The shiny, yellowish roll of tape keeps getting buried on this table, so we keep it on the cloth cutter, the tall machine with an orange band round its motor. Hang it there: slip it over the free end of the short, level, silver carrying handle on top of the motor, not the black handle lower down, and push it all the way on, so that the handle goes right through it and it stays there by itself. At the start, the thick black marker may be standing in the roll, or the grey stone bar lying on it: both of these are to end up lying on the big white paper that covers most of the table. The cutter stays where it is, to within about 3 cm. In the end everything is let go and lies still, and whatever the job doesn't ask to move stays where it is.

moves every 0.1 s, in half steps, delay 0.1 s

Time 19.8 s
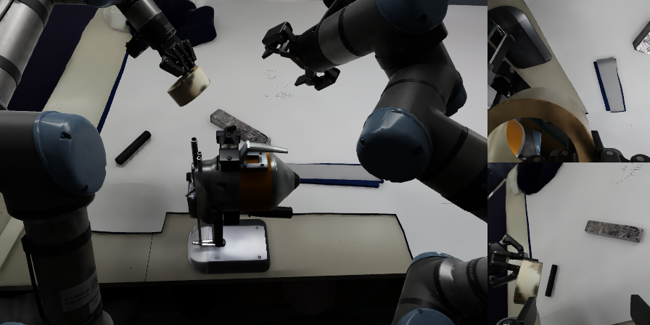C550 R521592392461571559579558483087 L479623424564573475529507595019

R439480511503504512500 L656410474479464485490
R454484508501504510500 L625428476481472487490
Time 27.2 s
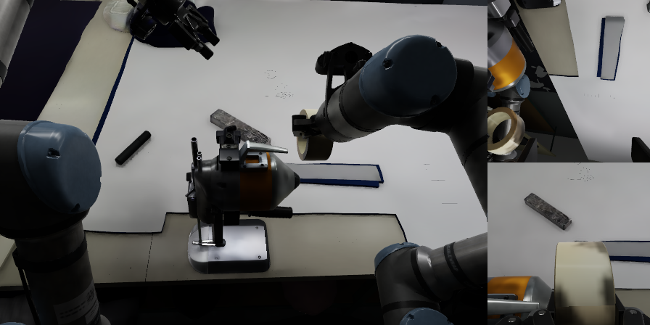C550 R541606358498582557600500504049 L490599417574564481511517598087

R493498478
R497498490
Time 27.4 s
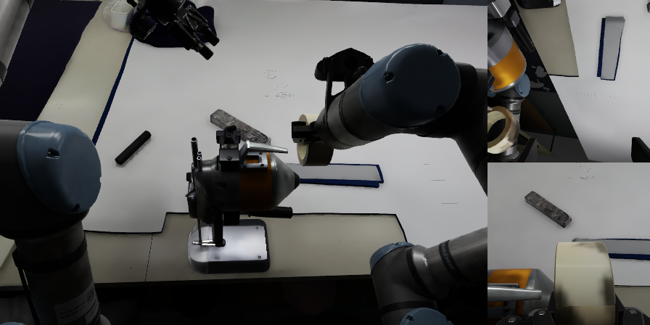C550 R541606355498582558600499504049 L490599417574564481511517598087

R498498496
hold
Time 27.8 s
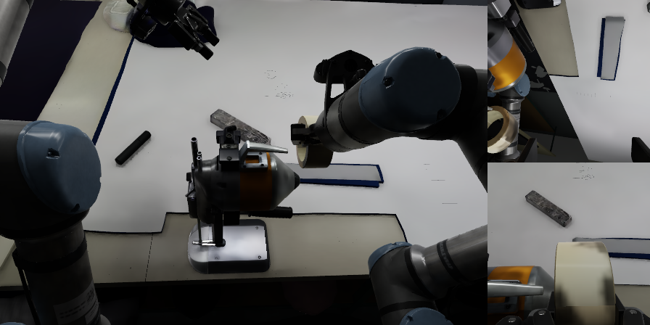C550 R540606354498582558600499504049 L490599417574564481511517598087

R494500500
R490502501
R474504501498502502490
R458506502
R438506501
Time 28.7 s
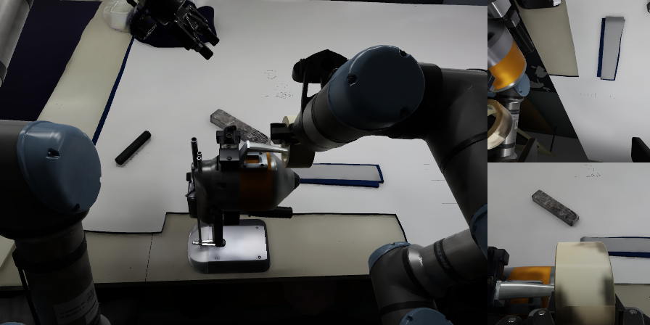C550 R531607354498582557600500504049 L490599417574564481511517598087

R406502497
R420502498
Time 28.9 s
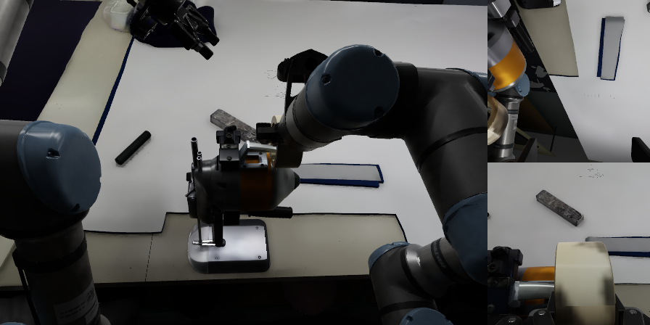C550 R525607354498582557600500503049 L490599417574564481511517598087

R434502497
R456502498
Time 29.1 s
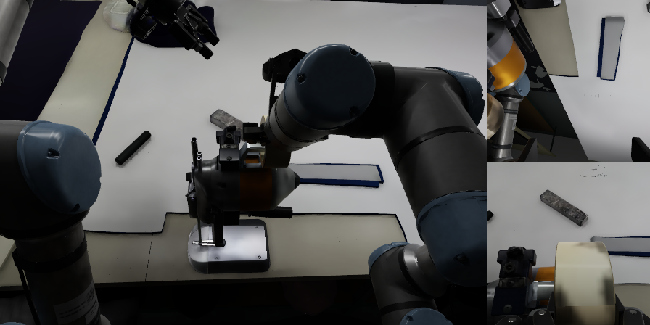C550 R520607354498582557600500503049 L490599417574564481511517598087

R472502499
R486502499
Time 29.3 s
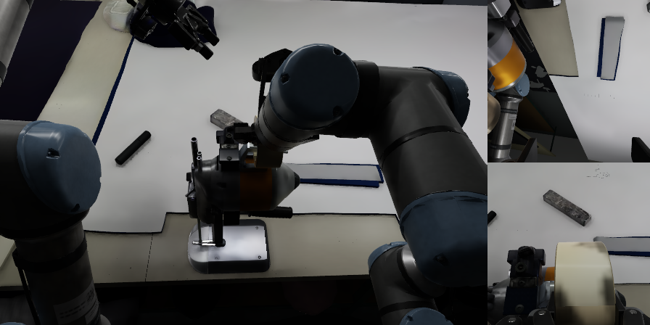C550 R517607354498582557600500503049 L490599417574564481511517598087

R492502500
R496502500
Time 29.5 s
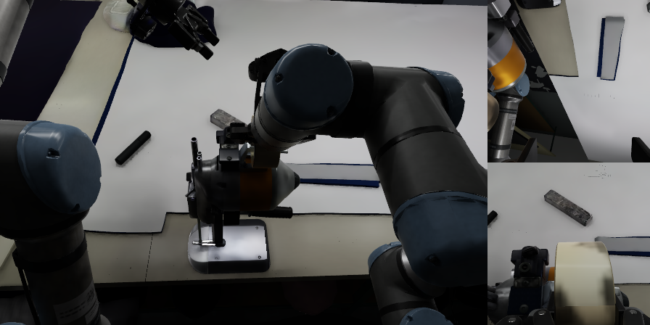C550 R516607354498582557600500503049 L490599417574564481511517598087

hold
hold
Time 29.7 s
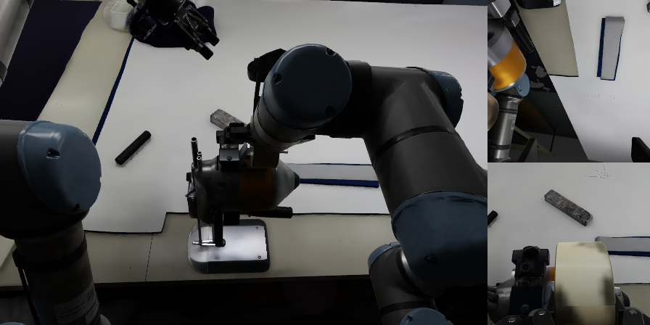C550 R516607354498582557600500503049 L490599417574564481511517598087

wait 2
R500500500
R498502500
R496502500502502498490
R494502502
R494502502
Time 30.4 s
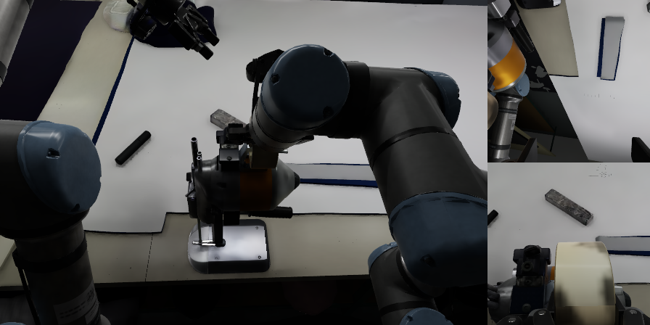C550 R515607354498582557600500503049 L490599417574564481511517598087

R492502500
R492502500
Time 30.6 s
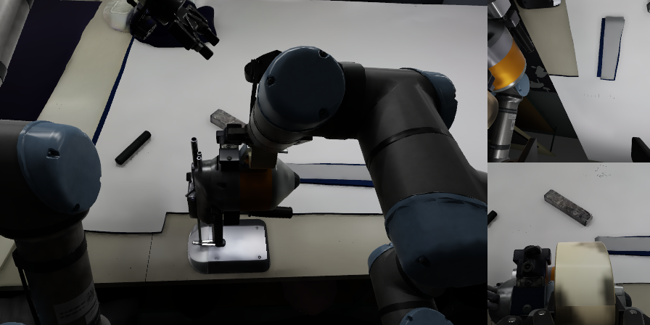C550 R515607354499582557600499503049 L490599417574564481511517598087

R494502500
R494502500
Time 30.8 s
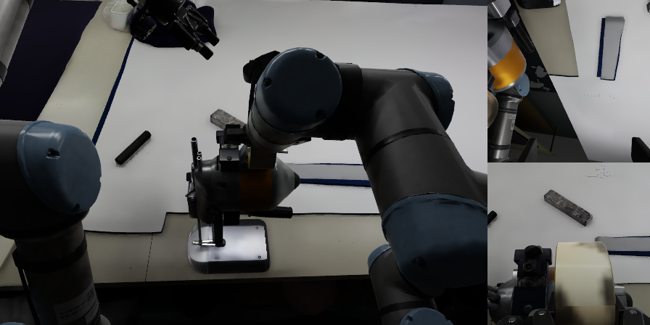C550 R514608354499582557600499503049 L490599417574564481511517598087

R494500500
R492500500
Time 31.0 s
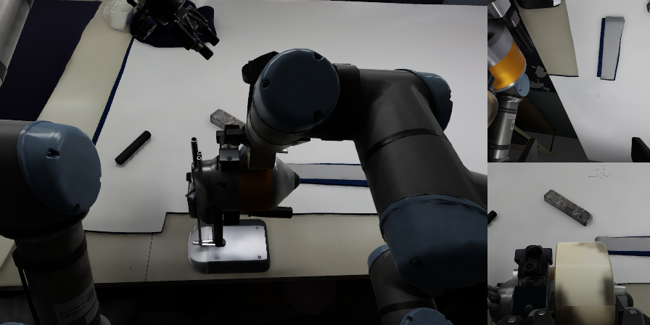C550 R514608354499582557600499502049 L490599417574564481511517598087

R492500500
R490500499
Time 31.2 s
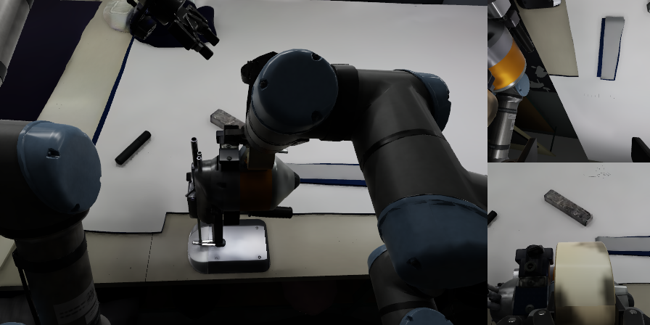C550 R514608354499582557600499502049 L490599417574564481511517598087

R492500500
R492500500
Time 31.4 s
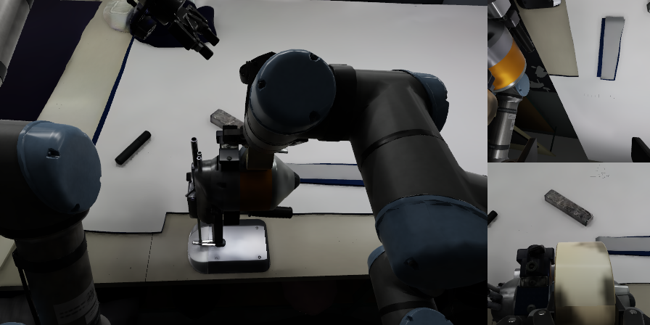C550 R513608354499582557600499502049 L490599417574564481511517598087

R492500500
R492500500
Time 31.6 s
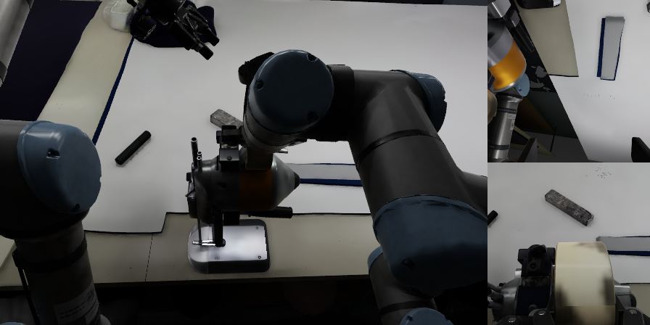C550 R513608354499582557600499502049 L490599417574564481511517598087

R492500500
R500500500
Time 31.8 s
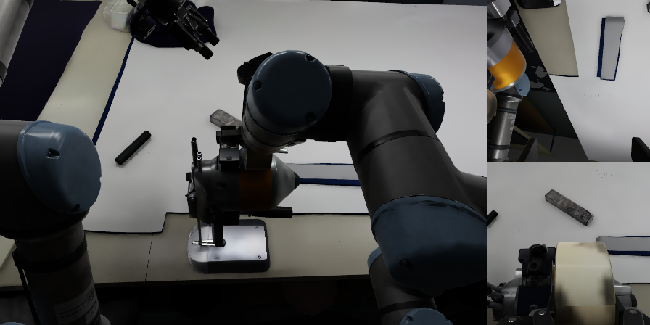C550 R512608354500582557600499502049 L490599417574564481511517598087

hold
hold
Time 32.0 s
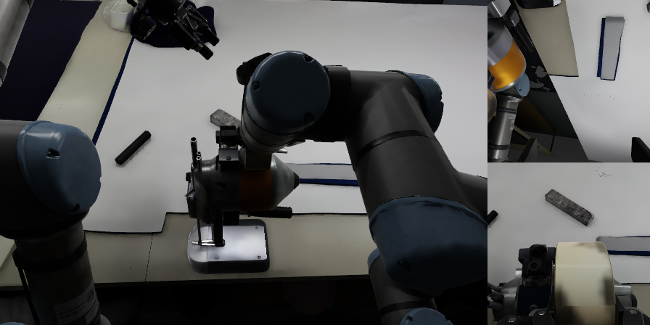C550 R512608354499582557600499503049 L490599417574564481511517598087

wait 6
R496502500
R496506500
R494508500
R492510500
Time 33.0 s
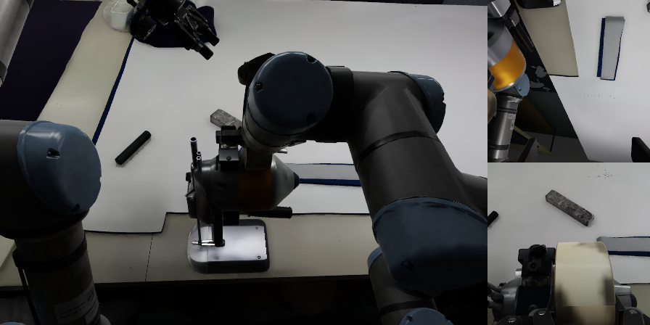C550 R512608354499582558600499503049 L490599417574564481511517598087

R494508500500500500539
R494504500500500500539
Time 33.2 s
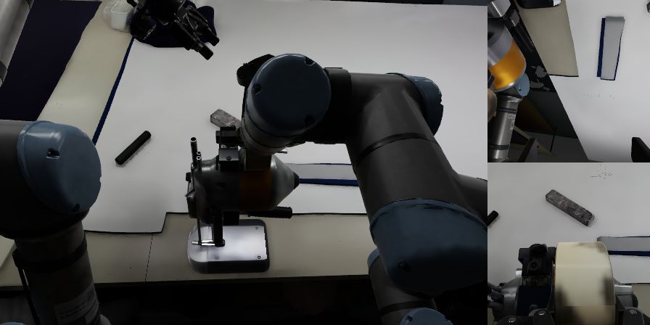C550 R512609354499582558600499503049 L490599417574564481511517598087

R496502500500500500539
R496502500500500500539
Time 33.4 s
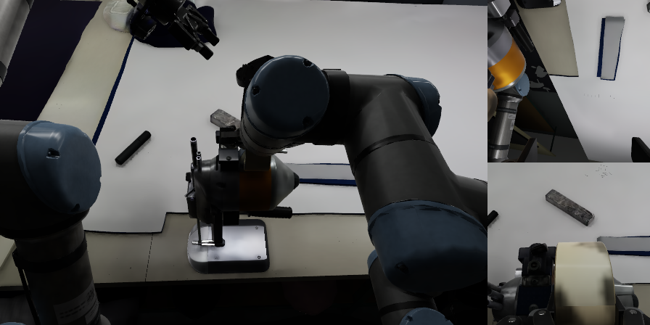C550 R512609354499582558600499503051 L490599417574564481511517598087

R498502500500500500534
R498500500500500500517
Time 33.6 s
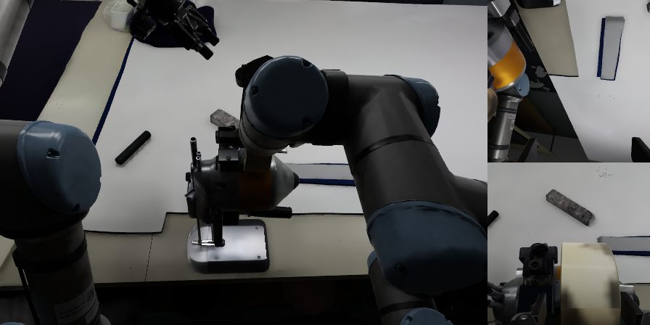C550 R512609354499582558600499503078 L490599417574564481511517598087

hold
hold
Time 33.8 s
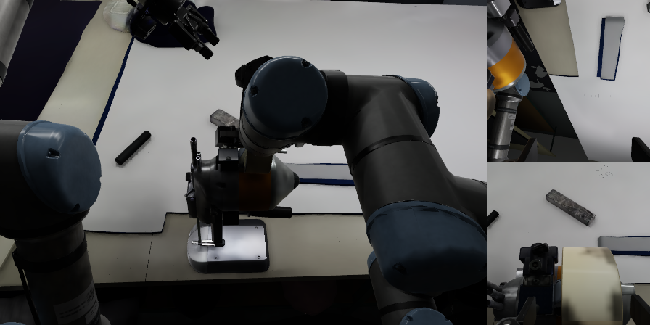C550 R512609354499582558600499503088 L490599417574564481511517598087

hold
hold
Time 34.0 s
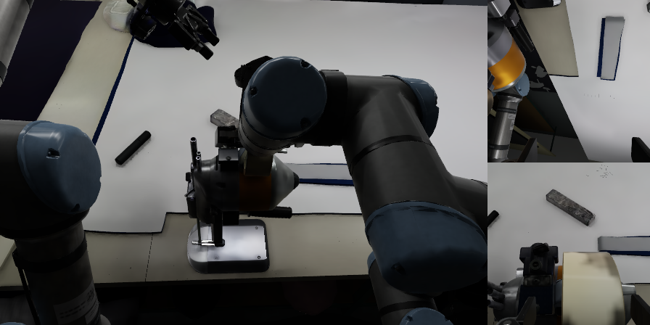C550 R511609354499582558600499503088 L490599417574564481511517598087

hold
hold
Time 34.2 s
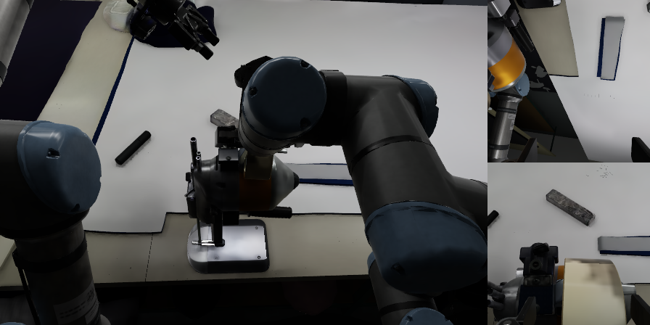C550 R511609354499582558600499503088 L490599417574564481511517598087

hold
hold
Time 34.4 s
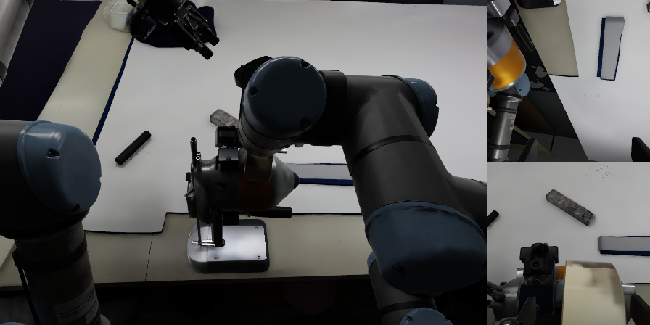C550 R511609354499582558600499503088 L490599417574564481511517598087

R500490494
R501482486
R502456468
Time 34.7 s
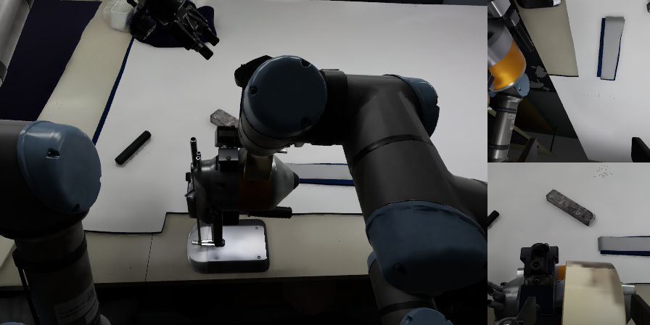C550 R511609354499582558600499503088 L490599417574564481511517598087

R502432452
R501408434
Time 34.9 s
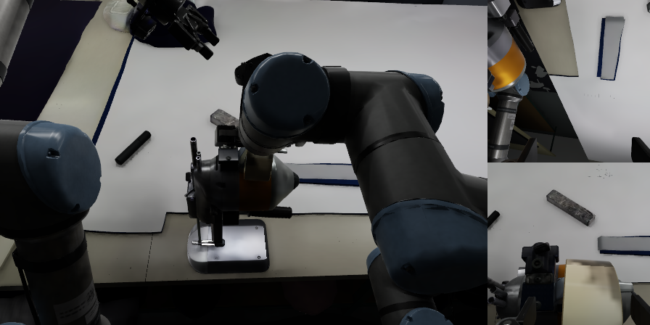C550 R511607352499582558600499503088 L490599417574564481511517598087

R502390422
R502398428
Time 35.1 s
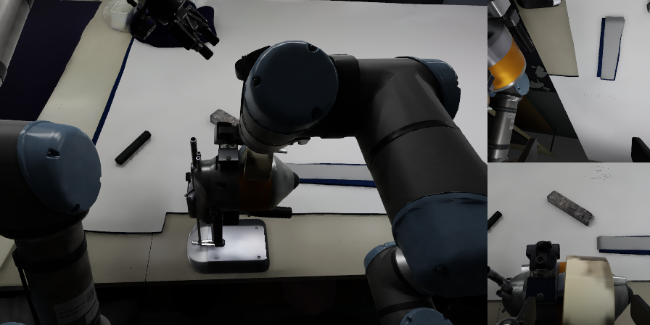C550 R511602349499582558600499503088 L490599417574564481511517598087

R501412436
R502440456
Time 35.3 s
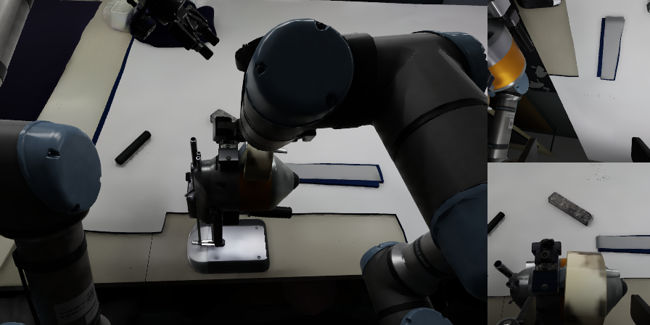C550 R511595344499582558600499503088 L490599417574564481511517598087

R501464472
R501482486
